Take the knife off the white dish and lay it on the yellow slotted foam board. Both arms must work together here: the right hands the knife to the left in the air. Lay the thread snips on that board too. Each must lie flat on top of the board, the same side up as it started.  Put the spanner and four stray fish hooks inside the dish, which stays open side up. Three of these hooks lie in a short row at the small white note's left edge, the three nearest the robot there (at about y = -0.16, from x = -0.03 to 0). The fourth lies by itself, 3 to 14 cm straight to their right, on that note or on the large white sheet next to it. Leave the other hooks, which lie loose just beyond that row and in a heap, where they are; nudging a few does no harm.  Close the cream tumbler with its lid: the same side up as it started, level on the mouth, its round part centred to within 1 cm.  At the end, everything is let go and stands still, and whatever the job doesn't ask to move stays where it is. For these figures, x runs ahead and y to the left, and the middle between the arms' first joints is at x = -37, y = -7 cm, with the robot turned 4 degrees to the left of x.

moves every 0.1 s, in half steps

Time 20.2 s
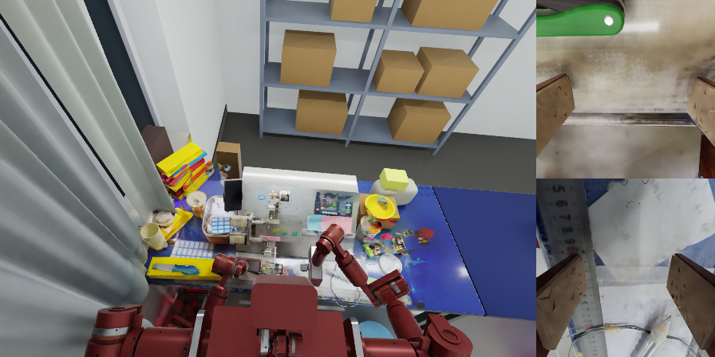C551 R555788345500600500510500599049e608752314 L485798364504589545401499511070e446764278

L498500473470500502500e502490556
L498498473470500502500e494490562
L495500475471500503500
L500482484480500504500
L501462494488502502500
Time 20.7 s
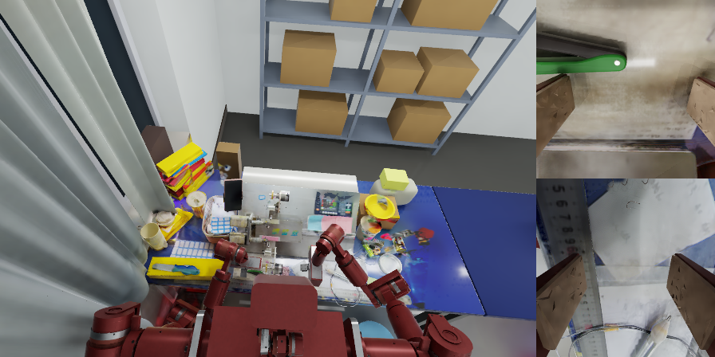C551 R555788345500600500510500599049e608752314 L484796358502597523401500512070e448761290

L508468494493522504500e484492547
L512484490495542507500e470498546
L514492486496560511493
L520496480496570511493
L522496479493572511491
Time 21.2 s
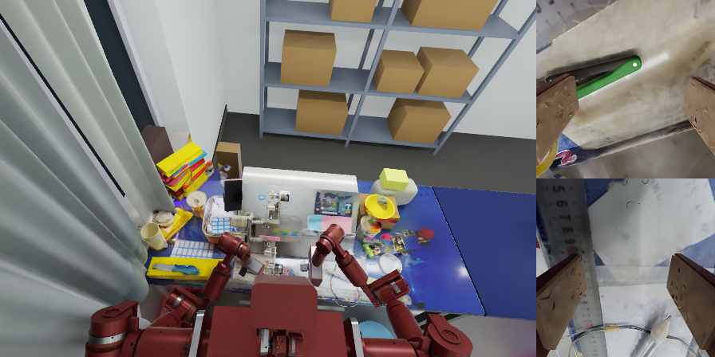C551 R555788345500600500510500599049e608752314 L489792354504599516418494557062e444759300

L522498479493572511492
L520496480495574512490
L520496480495574512492
L520496480495566509491
L519498482495560509493
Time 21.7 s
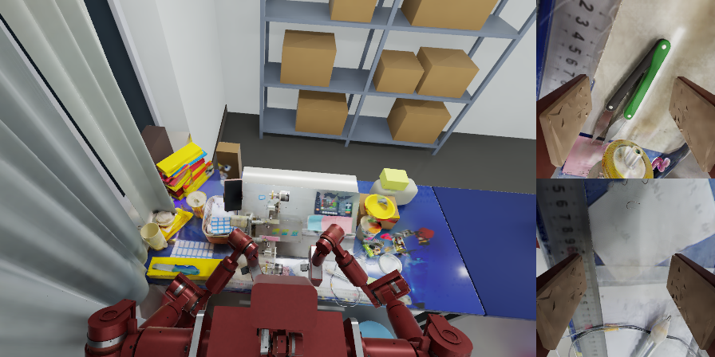C551 R555788345500600500510500599049e608752314 L494791349501600509473492596047e443756308

L513498487496544508500
L508498494498526504500
L503500497498512501500
hold
hold
